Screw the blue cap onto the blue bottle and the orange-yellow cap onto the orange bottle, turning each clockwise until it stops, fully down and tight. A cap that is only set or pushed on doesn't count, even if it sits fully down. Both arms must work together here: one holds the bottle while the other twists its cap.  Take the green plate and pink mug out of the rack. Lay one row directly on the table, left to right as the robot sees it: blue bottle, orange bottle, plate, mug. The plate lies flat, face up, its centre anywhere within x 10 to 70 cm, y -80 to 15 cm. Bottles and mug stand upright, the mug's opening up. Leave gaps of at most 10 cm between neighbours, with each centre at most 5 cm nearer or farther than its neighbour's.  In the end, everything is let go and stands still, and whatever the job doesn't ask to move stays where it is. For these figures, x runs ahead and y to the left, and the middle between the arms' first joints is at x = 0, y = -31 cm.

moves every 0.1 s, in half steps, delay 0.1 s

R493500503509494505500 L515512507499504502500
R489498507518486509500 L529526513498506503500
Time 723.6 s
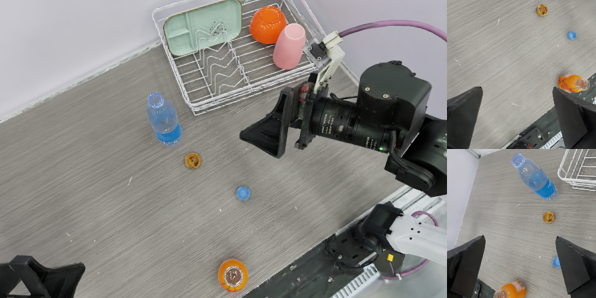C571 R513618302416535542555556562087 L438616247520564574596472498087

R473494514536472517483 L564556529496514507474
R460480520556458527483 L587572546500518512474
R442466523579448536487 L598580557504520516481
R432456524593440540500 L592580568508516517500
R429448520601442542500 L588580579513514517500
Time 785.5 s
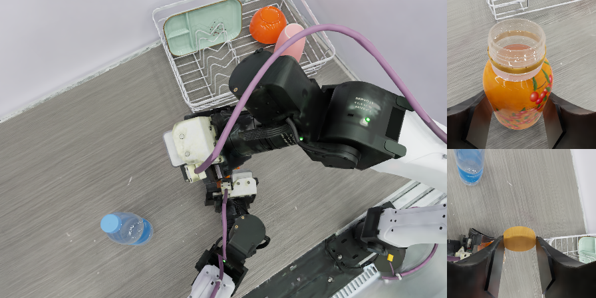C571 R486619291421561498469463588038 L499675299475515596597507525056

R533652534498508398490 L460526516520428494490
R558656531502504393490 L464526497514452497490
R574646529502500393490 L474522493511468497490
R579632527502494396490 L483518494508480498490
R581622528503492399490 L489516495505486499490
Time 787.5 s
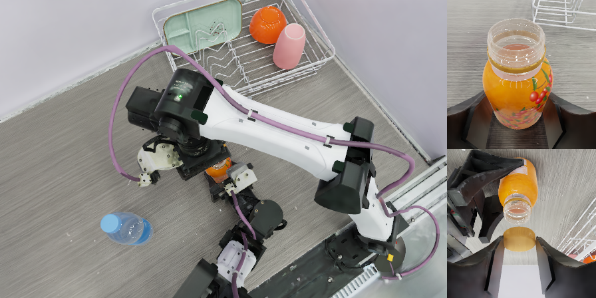C571 R497655301501600500450501587038 L495681302447505584585498553056

L496510495495500504490
L496510495495500504490
L498510496
L498510496
L497510498
L497508498
L497508498
L497508498
L497506498
R496514495502522501490 L498506496
R494528491503542499490 L498506496
R495538492503538499490 L498506496
R496540495503528499490 L497506498
R497544501503516499490 L497506498
R496538502502510501490 L497506498
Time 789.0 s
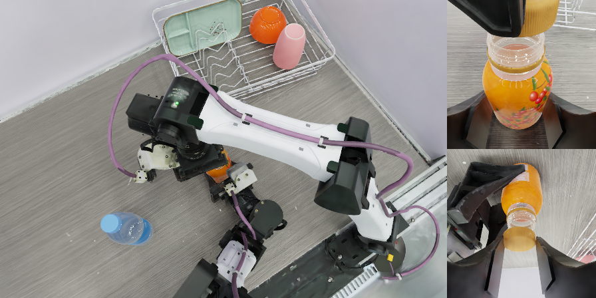C571 R497661300503600500463501593038 L495681302447505584585498553056

R493536503502508504490 L499506497
R497536501501506503490 L499506497
R502530501 L499506497
R502526501 L497506498
R502526501498510499490 L497506498
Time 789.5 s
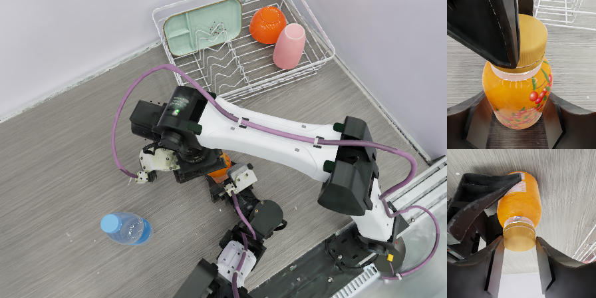C571 R497664300501600502465498594038 L495681302447505584585498553056

R503526502498518496490 L497506498
R505526503498540496490 L499506497
R504524505498558496490 L499506497
R503524507497586498490 L499506497
R501524505497604498490 L498506499
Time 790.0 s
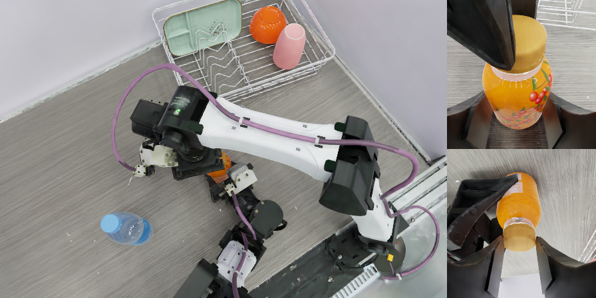C571 R497665300500600504483496598038 L495681302447505584584498554056

R501524505494620499490 L498506499
R503524507494628499490 L498506499
R503524507494632499490 L499506497
R506524506492632498490 L499506497
R507524504493634496490 L499506497
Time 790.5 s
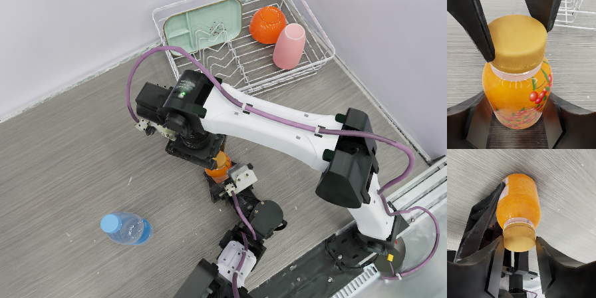C571 R497665301499600503549497587038 L495681302447505584585498553056

R509524505495634497490 L499506497
R510524503495636497490 L499506497
R512524500495636497490 L498504499
R512524500495634497490 L498506499
R510524499496634495490 L498506499
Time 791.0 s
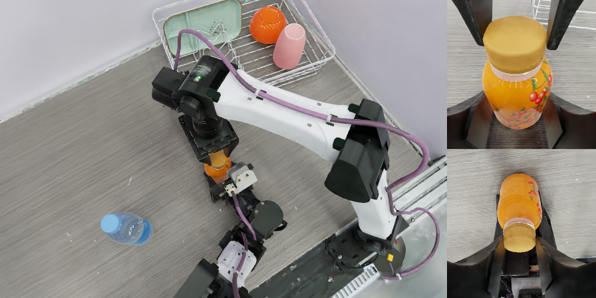C571 R497665301499600502595500532038 L495681301447505584585499553056

R510522499496636495490 L501506498
R500500500500500500490 L501504498
R500500500500500500490 L500504500
R500500500498486499490 L498506499
L498506499
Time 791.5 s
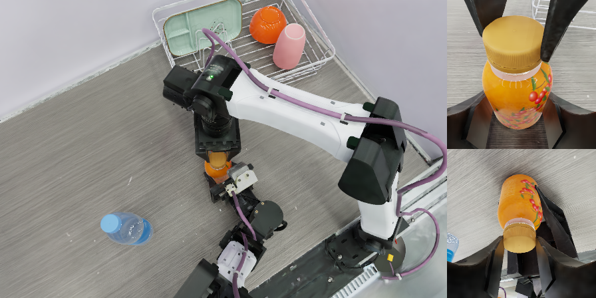C571 R498665301499600503600501507039 L495681301447505585585499553056

L498506499
R501506503498500499490 L500506500
R501512503498502499490 L501506498
R503510502497520501490 L501506498
R505510503497536501490 L499506497
R505510503497538501490 L498506499
R504510500497534501490 L498504499
R502510501497528501490 L498504499
R503510499498526499490 L498504499
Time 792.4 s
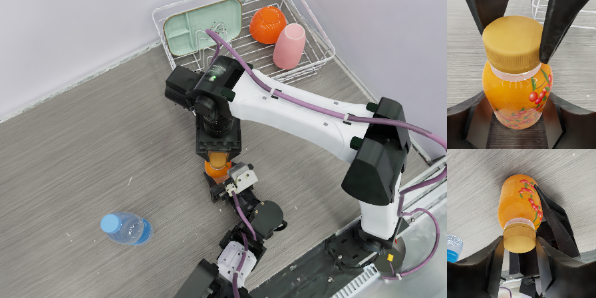C571 R498665301499600503600501501039 L495681301447505585585499553056

R503510499497526498490 L498504499
R503510499497524498490 L498504499
R502510501497526498490 L498504499
R502510501497524498490 L499504497
R502510501497524498490 L501504498
R502510501497524498490 L499504497
R502510501497524498490 L498504499
R502506501496526500514 L498506499
R503500502496528500512 L498506499
R501494503496528500511 L498504499
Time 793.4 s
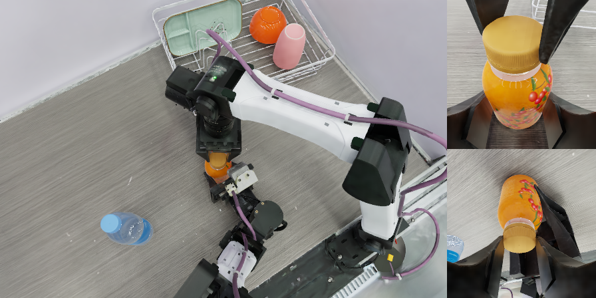C571 R497665300498600503600502497049 L495681301447505585585499553056

R502486504498520499500 L498504499
R502460513498512499500
R499432518501508498500 L499502497
R495416535506492501500 L498488496
R505422545511478502500 L494474494
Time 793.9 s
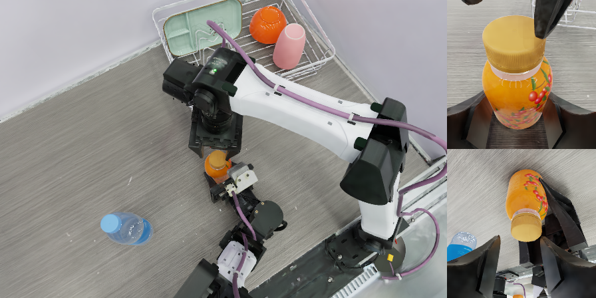C571 R494656302494600505599506492050 L495681301447505585585499553056

R519440565520452498511 L477452479496502500490
R526452584532430498511 L462432465
R524456603544412496508 L447422444500504496490
R521458616554402495500 L442416437506506490490
R512460622559402491500 L448424431515506483490
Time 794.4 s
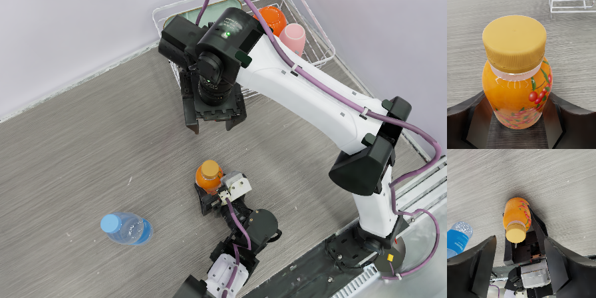C571 R496645315486598517595509529060 L487680290447512584585514551056

R504462629565404490500 L458430435521506477490
R496462638571406487500 L479446443528506473490
R491462646576408483500 L494460447530506469490
R488460654582410477500 L513474468532504470490
R491460658585414472500 L520486479527504474490
